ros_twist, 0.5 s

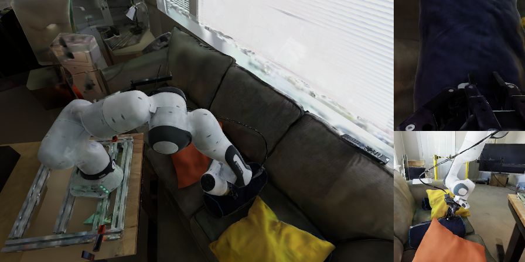R 599 -35 315, 46 21 -86, 48 -88 4, 25. Camera 363 -429 1353, 6 62 -78, 99 -10 0

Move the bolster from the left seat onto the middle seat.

twist: {linear: {x: 0.000, y: 0.000, z: 0.001}, angular: {x: -0.01, y: 0.01, z: -0.01}}
gripper: {position: 0.074}
